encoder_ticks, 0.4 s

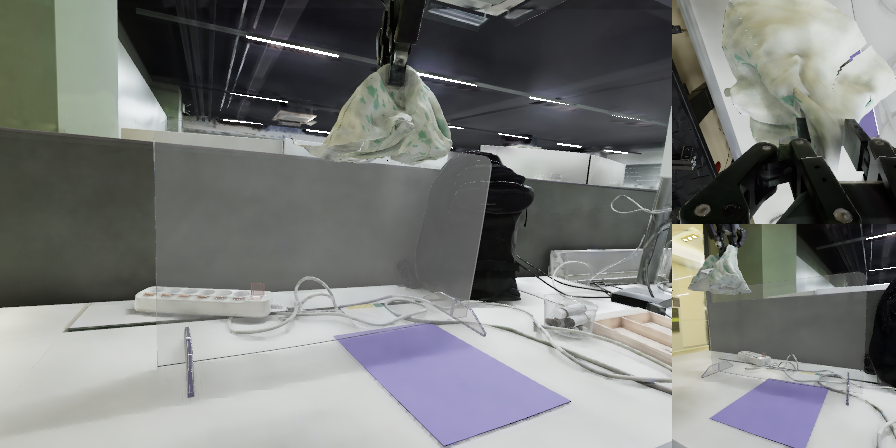R joints -10 -18 16 -121 5 105 108, 468 71 464, 1 1 -100, 97 -25 1, 32. Camera 53 317 310, 92 -39 -10, -38 -92 6
1929,1843,2234,676,2110,3239,3275,32

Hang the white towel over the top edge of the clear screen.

1895,1939,2260,881,2086,3117,3506,0
